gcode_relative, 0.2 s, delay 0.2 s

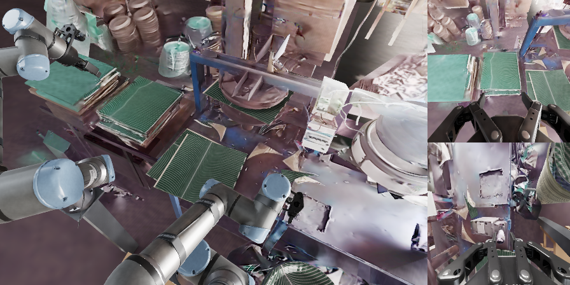R 328 -466 180, 34 0 -94, -94 0 -34, 37. L 370 370 462, 48 2 -88, 1 -100 -2, 88. Camera -128 -456 1061, 54 29 -79, 47 -88 0

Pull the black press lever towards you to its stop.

T1 G91 G1 X-2.2 Y0.0 Z-0.8 A0.0 B-0.8 C0.0 S37.3
